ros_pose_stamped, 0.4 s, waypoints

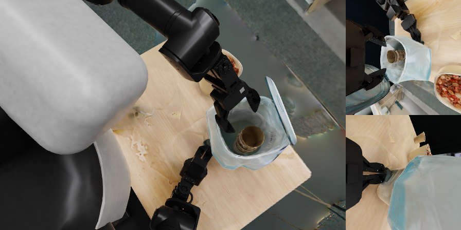R 344 -82 22, 77 34 -54, 41 -91 0, 0. L 428 -99 273, 21 -55 -81, 98 16 14, 81. Camera 130 -164 1041, 16 25 -95, 83 -55 0
right_pose: {position: {x: 0.3437, y: -0.0820, z: 0.0220}, orientation: {x: -0.856, y: -0.185, z: -0.472, w: 0.099}}
right_gripper: {position: 0.0000}
left_pose: {position: {x: 0.4284, y: -0.0995, z: 0.2733}, orientation: {x: 0.632, y: 0.711, z: -0.141, w: 0.273}}
left_gripper: {position: 0.0811}

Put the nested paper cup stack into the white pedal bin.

right_pose: {position: {x: 0.3345, y: -0.0828, z: 0.0133}, orientation: {x: -0.860, y: -0.191, z: -0.461, w: 0.103}}
left_pose: {position: {x: 0.3652, y: -0.0245, z: 0.3107}, orientation: {x: 0.621, y: 0.698, z: -0.184, w: 0.305}}
left_gripper: {position: 0.0807}
